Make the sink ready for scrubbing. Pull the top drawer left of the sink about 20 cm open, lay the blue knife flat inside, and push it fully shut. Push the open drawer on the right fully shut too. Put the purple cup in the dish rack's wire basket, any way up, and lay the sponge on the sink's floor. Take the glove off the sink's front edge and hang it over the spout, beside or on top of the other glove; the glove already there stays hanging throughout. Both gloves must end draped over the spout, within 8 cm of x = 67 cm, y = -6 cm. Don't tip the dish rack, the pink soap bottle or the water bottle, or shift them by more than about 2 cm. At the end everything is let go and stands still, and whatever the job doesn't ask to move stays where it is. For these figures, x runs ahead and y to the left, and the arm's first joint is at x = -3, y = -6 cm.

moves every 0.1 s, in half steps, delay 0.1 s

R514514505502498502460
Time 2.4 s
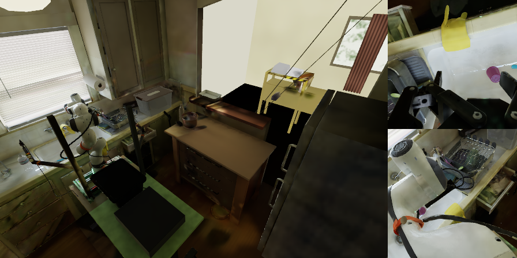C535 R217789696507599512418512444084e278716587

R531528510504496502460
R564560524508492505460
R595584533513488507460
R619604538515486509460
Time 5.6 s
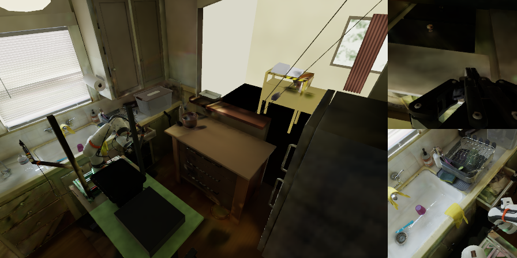C535 R303896720474587541437517424000e326752632

R410502586
R406502591
R408500589
R418500582
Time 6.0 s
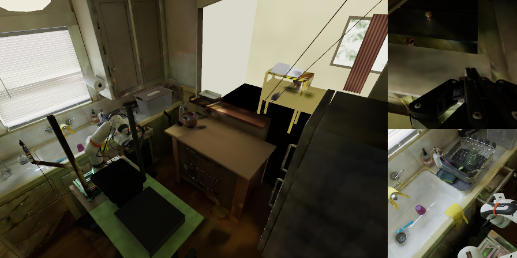C535 R290896730474587541437517424000e320752643

R427500573
R444500560
R457502549
R469502540
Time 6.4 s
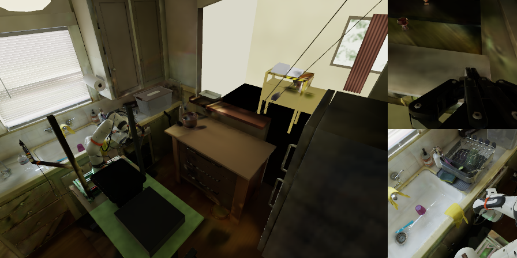C535 R280896738474587541438517424000e314753652

R474502536
R482502529
R488502525
R493502521
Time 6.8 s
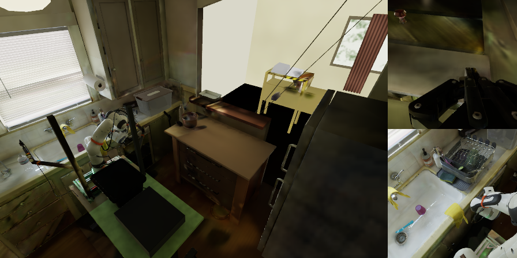C535 R278896740474587541438517424000e311753655

R497502518
R497502516
R497502516
R495500514
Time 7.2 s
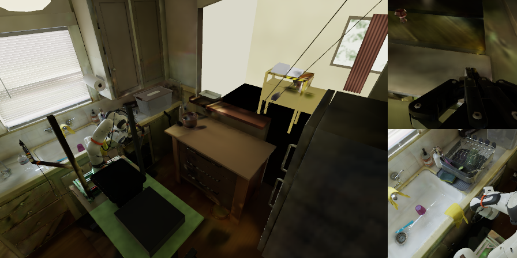C535 R278896741475588541437517424000e311753655

R493500513
R493498511
R491498509
R491498509
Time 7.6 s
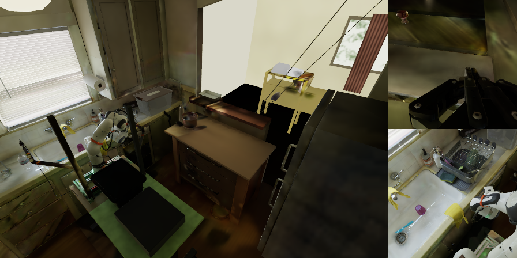C535 R278896741475588541437518425000e310753656

R506490494502498502540
R519484479502498502540
R541470449500498502540
R559456420500498502537
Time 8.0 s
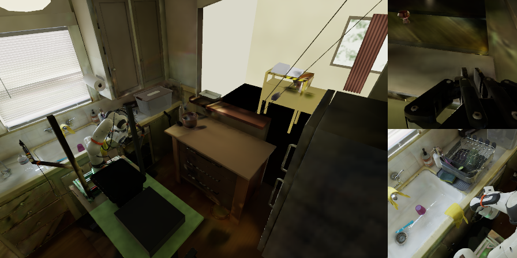C535 R279895742475587542436518426021e312752653

R557438402496496500528
R547422392494494498519
R511398395488492495511
R483378399483492491500
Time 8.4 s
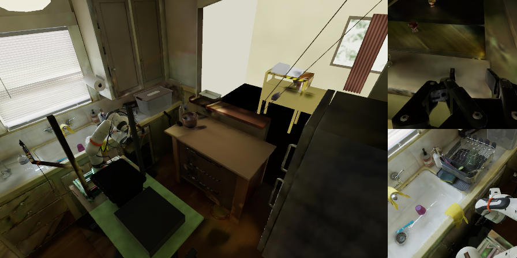C535 R287886734475586545433518428049e315745642

R461356394479492487500
R452346387475494484500
R447354371468496478500
R446372357462500475500e334370331
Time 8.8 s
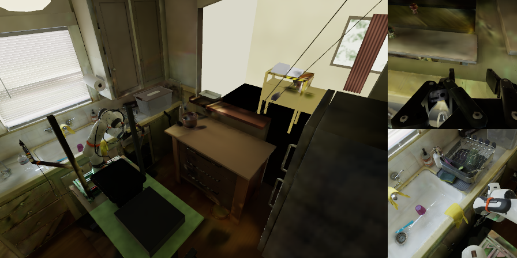C535 R278861730474586543436517425049e306730626

R424396353456502473500e346400336
R397406351450502471500e369428341
R367420353446504468500e384446364
R343430355443504464500e398460389
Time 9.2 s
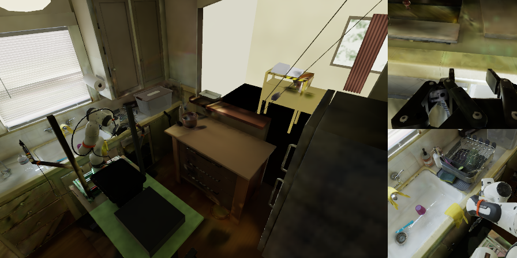C535 R266847722477591534437512423049e293719611

R330446360443506460500e405466424
R322458366443506458500e409472460
R349480382451506459500e417478492
R391502409459506463500
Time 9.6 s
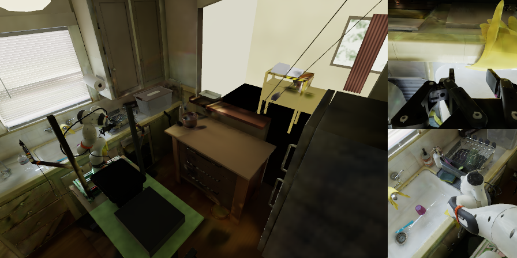C535 R237836708488598514438503422049e283715604

R454540439470506472500
R489570459475506480500
R514604471479506483500
R522624476483504485500
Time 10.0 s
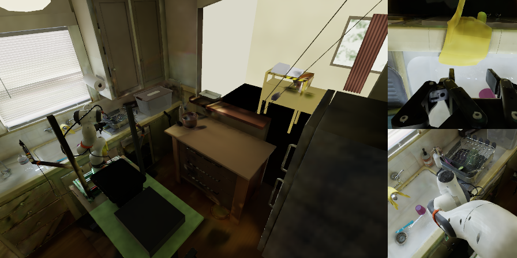C535 R226839702495600506437501422049e275713608

R525618482487504487500
R531608482487502489500
R533590480489500491500
R535574478489498493500
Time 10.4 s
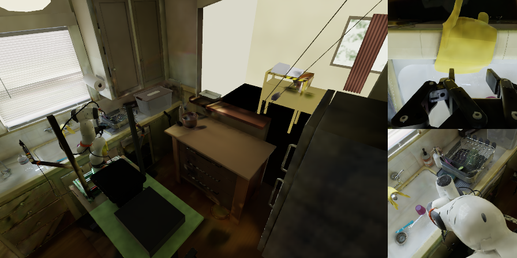C535 R225850703498600504435502424049e267713615

R534556476489498493500
R534544474490498495500
R534536474490498495500
R532532474490498495500
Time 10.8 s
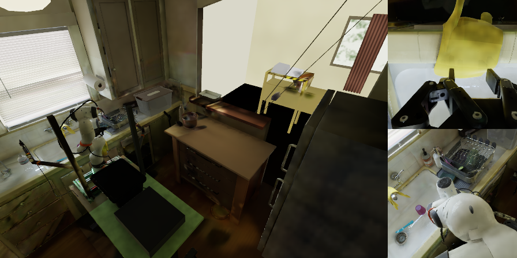C535 R225853704498600504435502424049e263713618

R532532474490498495500
R532532474492498495500
R530530476492498495500
R523522480494498496500
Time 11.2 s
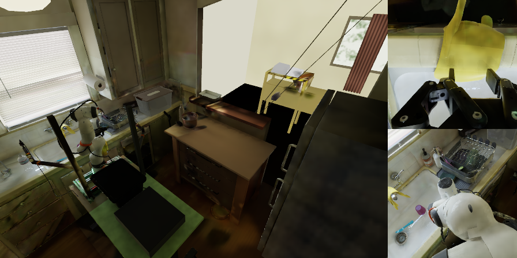C535 R227856702499600502436501423049e263713619

R513512489
R508502495
R506500496
R506500496
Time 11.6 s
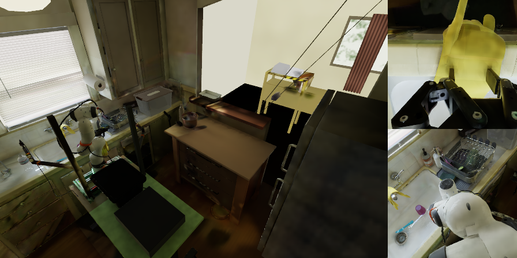C535 R228857701500600501436500423049e262713620

R504500496
R504500496
R504500496
R504500496
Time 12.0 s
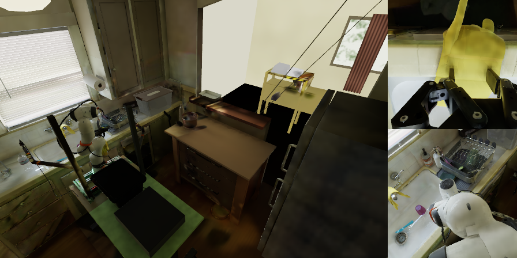C535 R229857701500600501436500423049e262713620

R502500496
R502500494
R502500496498500498460
R502500496498500498460
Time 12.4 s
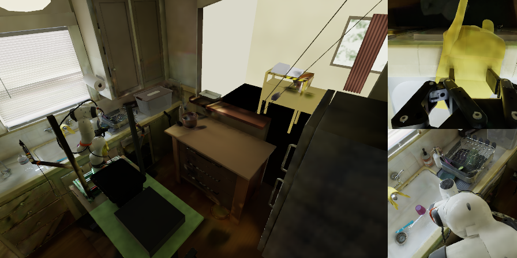C535 R229857701500600501436500423046e262713619

R502502494498500498460
R502504498500500498464
R504504504500502498473
R509506507500502498482
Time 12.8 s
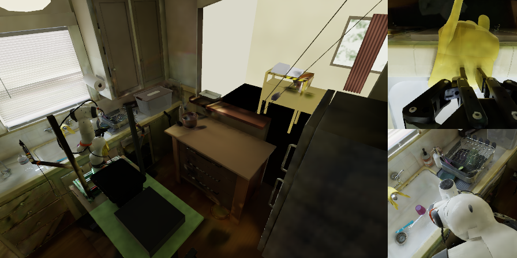C535 R228856699499600500437499423016e263713619

R509506507500502498484
R509506507500502498484
R509506507500502498484
R507506508
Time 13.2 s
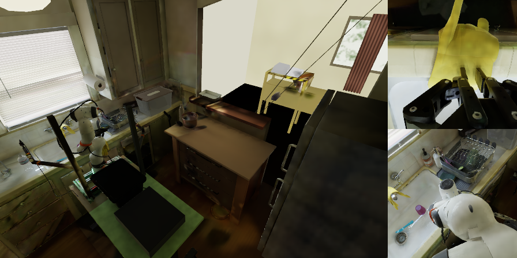C535 R228856699499600500436499423016e263713618

R507506508
R507506508
R507506508
R507506508
R507506508
R507506508
R507506508
R507506508
R507506508
R506506506
R504506506
R504484504500504498490
R504462504500508498490
R504412498500514498490
R496364496502520498490
R486320497504524500490
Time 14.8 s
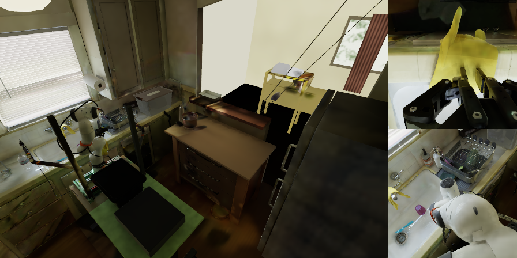C535 R231852698502600497433499426016e268713614

R482294495506528502490
R471288492508534501490
R463294489508540501490
R443316486508550499490
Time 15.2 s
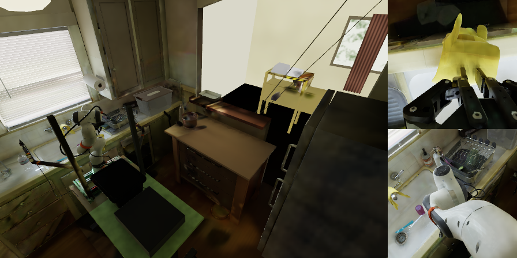C535 R228825697500600498423499437016e278714600

R423338483506558498490
R394370481502566500490
R376392483500572500490
R361416484500576500490
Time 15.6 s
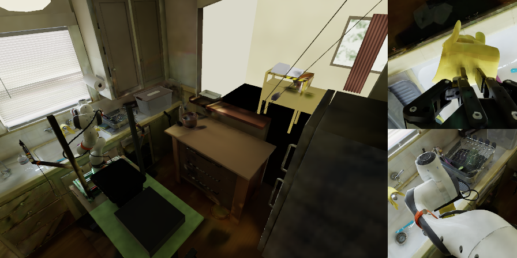C535 R216804693499600500408500462016e280715593

R353430486498580498490
R347440489498580498490
R343442491496582498490
R341442491496582498490
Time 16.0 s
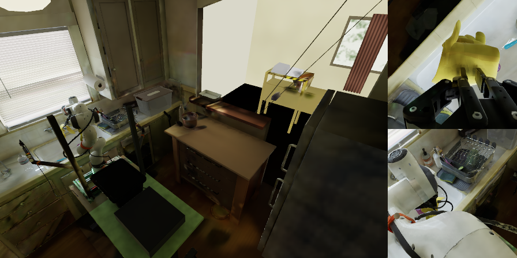C535 R197797689499600501400499500016e273714596

R339440489496582498490
R339440489496580498490
R341442489498578500490
R340446503498570500490
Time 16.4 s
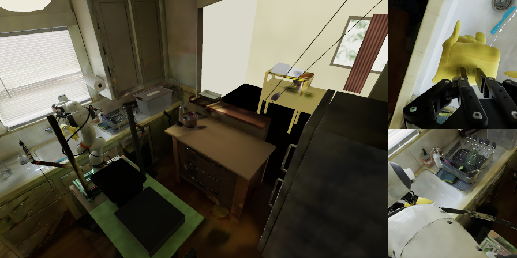C535 R176790687500600501408500538016e263712603

R337452517496562500490
R335460544496546500490
R332470568494534500490
R334480588496520500490
